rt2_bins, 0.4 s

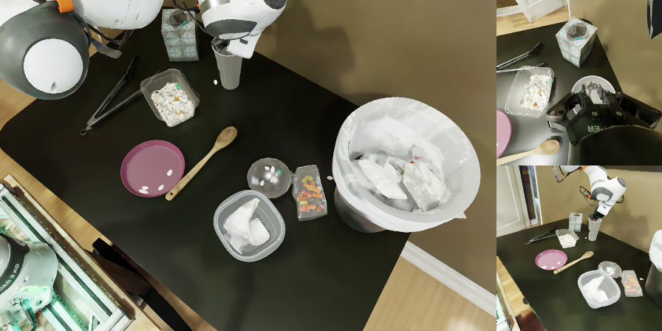R 780 91 159, 12 57 -81, 98 -21 0, 33. Camera 240 -453 852, 35 29 -89, 64 -77 0

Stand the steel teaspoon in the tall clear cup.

0 128 128 128 128 128 128 241
